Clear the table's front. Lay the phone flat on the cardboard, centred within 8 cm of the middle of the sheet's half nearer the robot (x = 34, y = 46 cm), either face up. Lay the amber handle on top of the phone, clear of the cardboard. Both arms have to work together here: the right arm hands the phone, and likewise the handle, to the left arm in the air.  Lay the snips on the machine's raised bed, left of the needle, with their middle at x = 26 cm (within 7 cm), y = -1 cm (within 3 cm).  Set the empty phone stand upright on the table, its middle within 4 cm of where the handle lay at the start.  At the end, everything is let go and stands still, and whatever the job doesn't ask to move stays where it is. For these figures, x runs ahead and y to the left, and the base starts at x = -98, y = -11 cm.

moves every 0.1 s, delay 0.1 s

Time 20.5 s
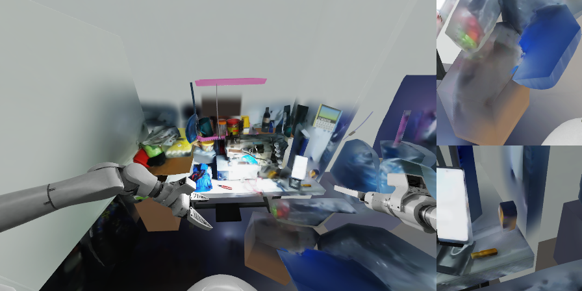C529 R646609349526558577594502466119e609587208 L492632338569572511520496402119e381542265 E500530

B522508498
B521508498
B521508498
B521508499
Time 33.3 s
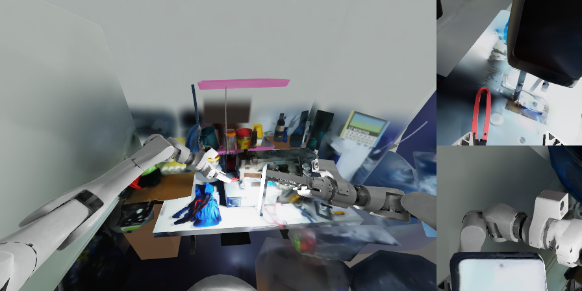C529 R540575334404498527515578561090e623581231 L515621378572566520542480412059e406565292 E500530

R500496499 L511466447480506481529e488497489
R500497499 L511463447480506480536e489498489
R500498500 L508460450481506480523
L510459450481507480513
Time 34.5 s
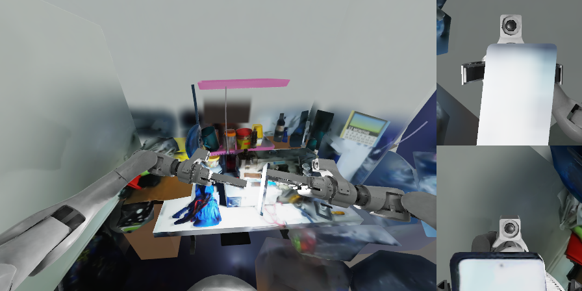C529 R540574334404497527515578560090e623581231 L526583330596505473487421440114e400568283 E500530

L501496499
L501497499
L501497499
L501497499
L500498499
hold
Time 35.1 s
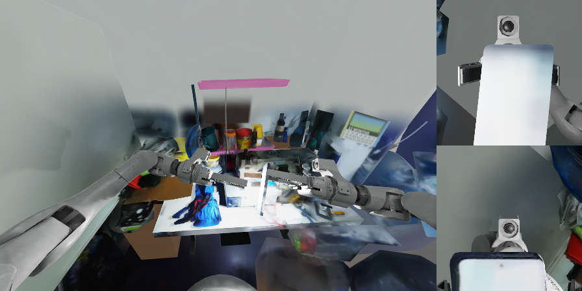C529 R540574334404497527515578560090e623581231 L526583330596504473486421440114e401568284 E500530

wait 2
L511500498
L521500495
L528500491
L530501490
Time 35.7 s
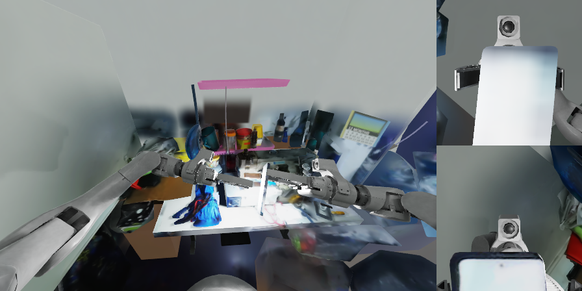C529 R540574334404497527515578560090e623581231 L532583329596504473487421440114e402570284 E500530

L525500492e507504505
L519500493e504500505
L509500499501500500460
L503499500501500500460
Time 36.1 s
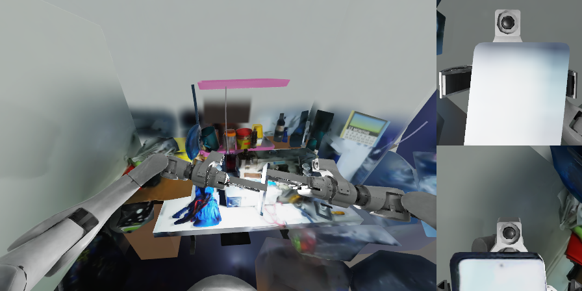C529 R540574334404497527515578560090e623581231 L541583326596504473486421441106e405573286 E500530

L501500500500500500473
L501500500500500500481
L500500500500500500481
L500500500500500500481
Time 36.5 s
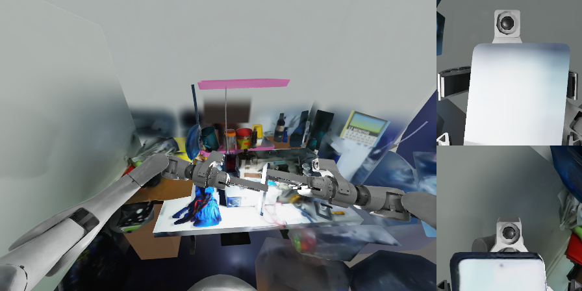C529 R540574334404497527514578560090e623581231 L541583326596504473486421441089e406573286 E500530

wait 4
R500500500500500500523
R500500500500500500523
R500500500500500500519
hold
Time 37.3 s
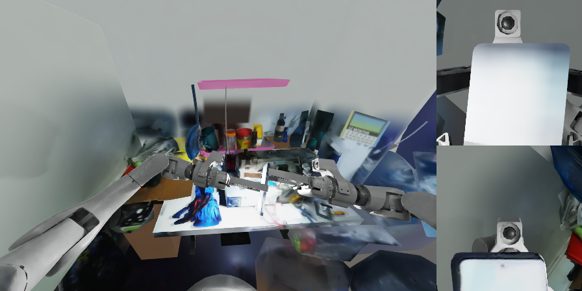C529 R540573334404497527514578560110e623581231 L541583326596504473486421441089e405573286 E500530

hold
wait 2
R512501496 L488500504501500501490
R525502493 L476501508
R537522499501502493495 L460511519504499508490
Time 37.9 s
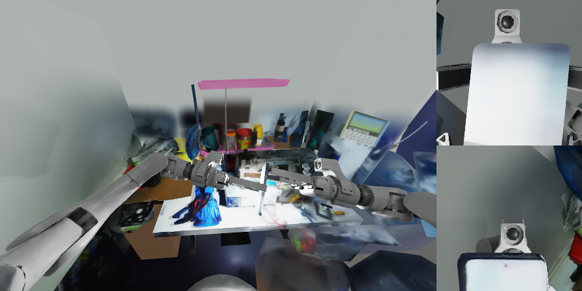C529 R543572333404496526513578561111e624580231 L538583326596503472486421441089e404571286 E500530

R541538506501503487495 L449520528506498515490
R540550514503503482486 L445526534507497519490
R536557520504503478490 L445529537508496520490e483455506
R536559519505502476486 L446532539507495520490e487457507
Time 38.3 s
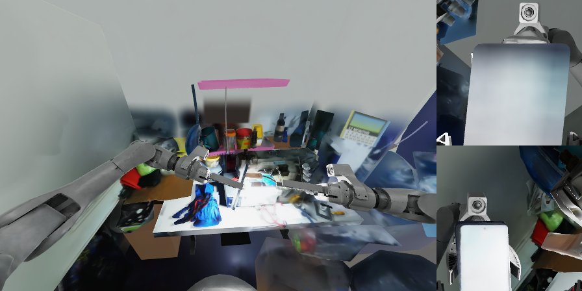C529 R558588336405514530530572562097e626576231 L520591336594524475502424435089e398559287 E500530

R538557518506501476491e511481509 L446531544508494520490
R541556514507499477485e510482508 L449532543507494519490
R544558512507498476491 L452534540505494518490
R547553510508496476486 L451535539505494518490
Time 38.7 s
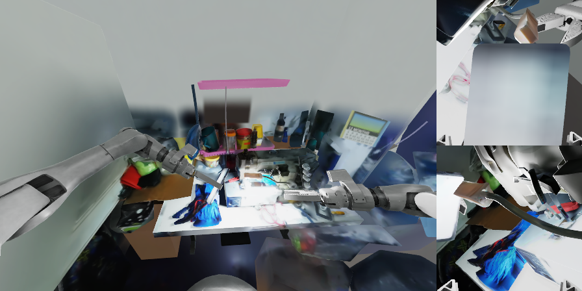C529 R573613342414541532551554567076e630570234 L500606351585550484526434430089e395547289 E500530

R549549510509494476491 L450533538506495517490e501477508
R553543509511492476485 L449531537507496517490e502477508
R557539508511491476490 L445527543510496517490
R561532506511489476486 L445526541509498517490
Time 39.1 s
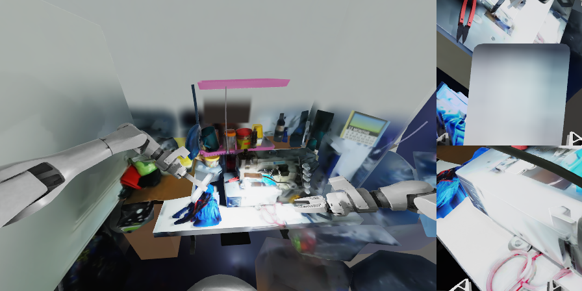C529 R593634344429563532558526577056e631567238 L480621364571570493545448427089e396540292 E500530

R564526505511487476492 L445528536508500517490
R568516503510486476491 L446524535509502517490
R570510502509486476495 L445524534509503518490
R571505501507486477500 L444524533507506519490
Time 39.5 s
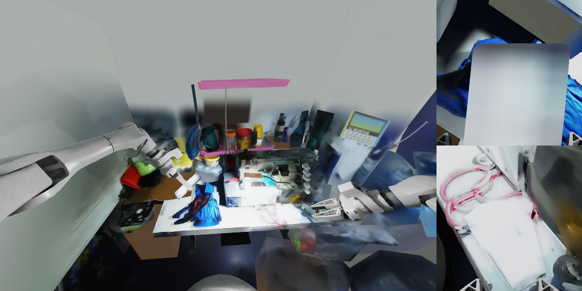C529 R619646343448580530547498588040e632565243 L458634377551586502555469422089e399536296 E500530

R570501499505486477500 L443524531506508521490e521486522
R571494507505487477500 L443521530504510523490e527484526
R570495510504487476500 L440515533504512525490
R562493520503489478500 L448515527502512522490
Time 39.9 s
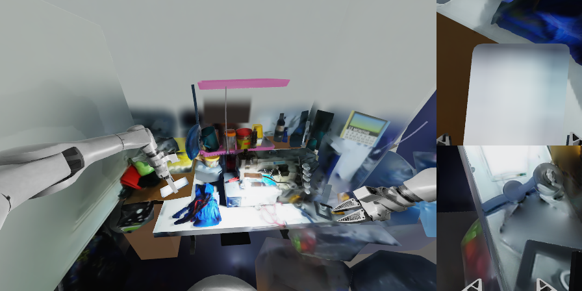C529 R648651341472593525525482595038e632563251 L434646387522597502551490414089e407533304 E500530

R555494527502490479500 L455519521500511520490
R537493529502492484500 L469522515500507512490
R523492527503495489500 L483524511501503504490
R511496515502497495500 L489523505
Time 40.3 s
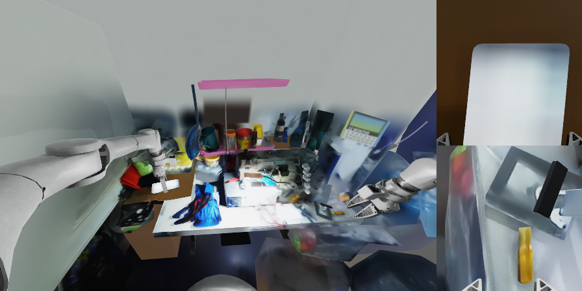C529 R669651347495597523507477597038e630564262 L419655394501600501541501409089e420535313 E500530

R503499506 L494519502e522508508
L498510502e516502506
L499497506
R500502498 L499497504
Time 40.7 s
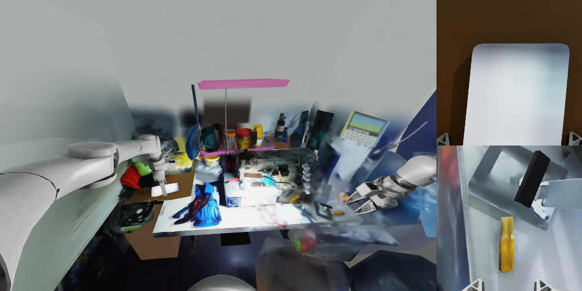C529 R671650351496597525506475597038e629564265 L417662394501600501540501408089e426538315 E500530

R501502498 L498498502
R500502498 L497498502
L498499502
L498499502
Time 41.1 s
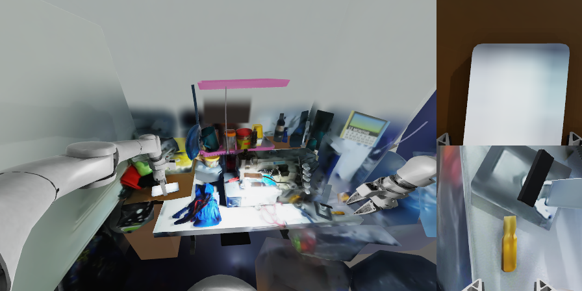C529 R671650350497597524505476597038e629564265 L417661394501600501540501408089e426538315 E500530

hold
hold
hold
hold
R498510504500502500500 L499500500500500500522
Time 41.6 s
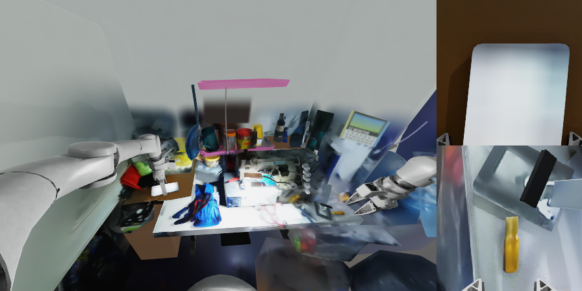C529 R671650350497597524505476597038e629564265 L417661395500600502540501408089e426538315 E500530

R495521508 L500500500500500500522
R493530509500502500494 L500500500500500500518
R492531510501503500494
R495525506 L500492499501500501500
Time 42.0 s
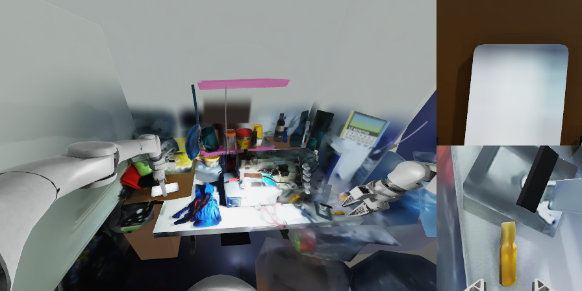C529 R669658353498597525507475597034e627567267 L417661395501600502540501409108e425537315 E500530

R498520500 L501485499e479483493
R499510499499500501469 L500476498503500501500e473477489
R498504501500499501469 L502472498505499501500e470474486
R498501502500499500486 L502475498504499500500
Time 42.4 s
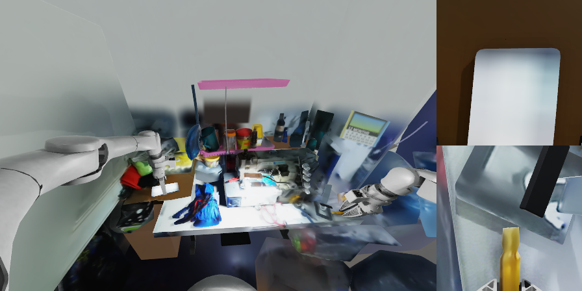C529 R668664353498597525509476597015e625570269 L418655394499600505539505408108e419532312 E500530

R499502500500499500486 L500481498502499500500
R499502500500500500487 L500492498
R499501500e503497497 L500498498
L500501497
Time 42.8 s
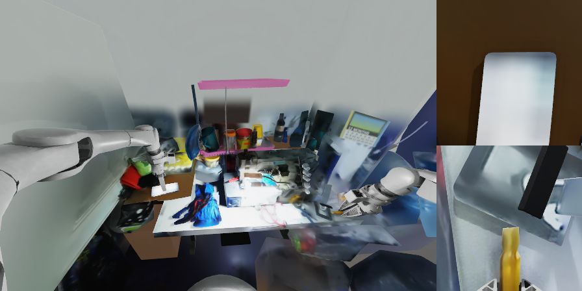C529 R668665354498597525508475597015e624570270 L418648395498600508540508409108e413527309 E500530

L500502497
L500502497
L500502498
L501502498
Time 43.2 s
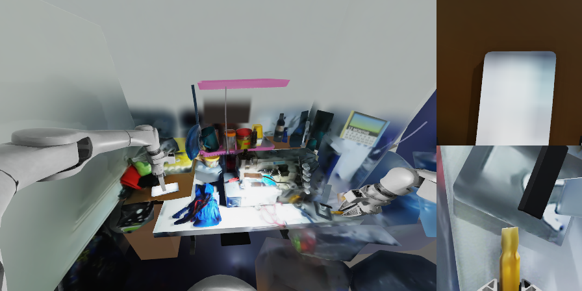C529 R668665354498597525508475597015e625569269 L418648394498600508540508409108e413526309 E500530

L501501499
hold
R499489497 L512498496501501494495
R498477495 L524496492501502489495
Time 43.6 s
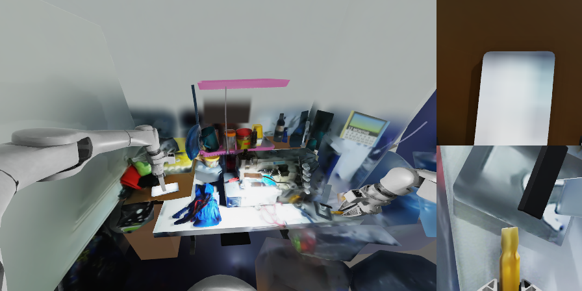C529 R668664354497597525508475597015e626569268 L419648394500600508540507409108e412527308 E500530

R486476481501499508490 L539492487503504482485
R471483467501499515490 L551490482503506476488
R456492468501499518490 L556490475504506474482
R445498475500500519490 L558492473505505475488
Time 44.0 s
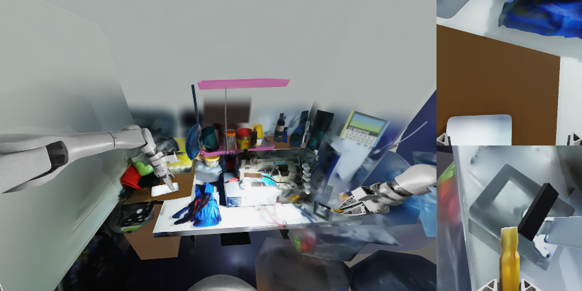C529 R657654348482594528513474596015e630565259 L437643389528595511536501407087e402527300 E500530

R438502486501502519490 L559494469505505476482
R437502494502503519490 L558495469505504477489
R436503497501504519490 L559495468506502477482
R435501502502505520490 L560495468506500478489
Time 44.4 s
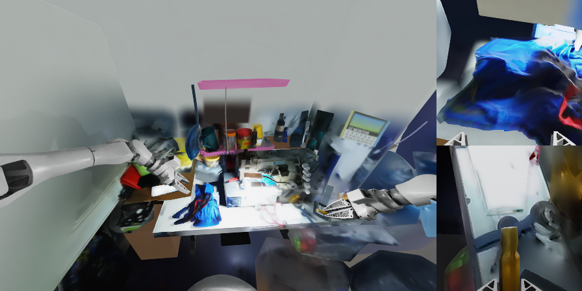C529 R631652345457584532523475594015e632564248 L462639378559579516530497405062e392532289 E500530

R434499502502507520490e494518478 L559493467505498478484
R434497500502507521490e492521475 L559490466504497478491
R432499491500507522490 L557488463502495478490
R434494490500507521490 L557487460501494478500
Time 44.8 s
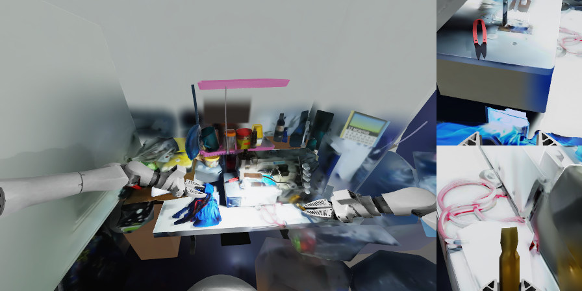C529 R604648348438568540537480591015e630570240 L486634366580555524532495405041e388538281 E500530

R436489489498508520490 L554483458499492478500
R436489486497508520490e490513468 L553480456497491478500
R437486485496507519490e489513468 L551478455494491479500
R437483486495508519490 L550477454493491480500
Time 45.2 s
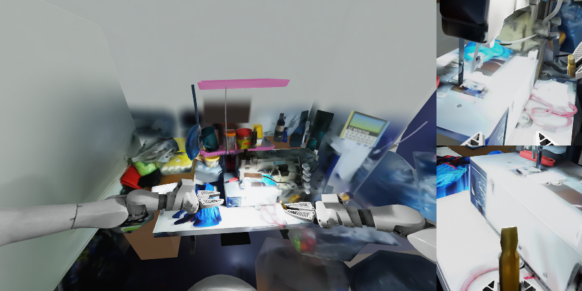C529 R578641345426549546550494586014e628573228 L507627351589530534540482410038e387546275 E500530

R439479485494508518490 L547477458493491483500e503528489
R440477483493508517490 L545477460492491484500e505530490
R447477482493508516490 L534486465493494489500
R452477482494508514490 L525489474496497492500
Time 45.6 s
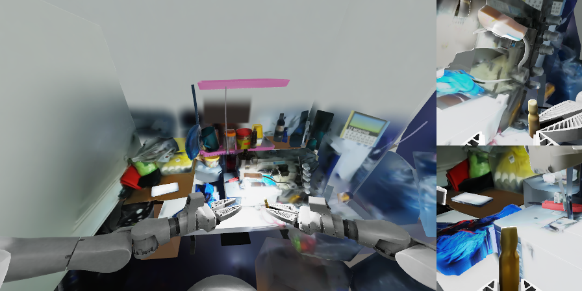C529 R553631340421533551558514580014e624575217 L523618337589514544546464419038e388556272 E500530

R466482486495506510490 L512492488499499496500
R477487490496504508490 L505497494
R491494497498503504490e494503490 L501499498
R498499500
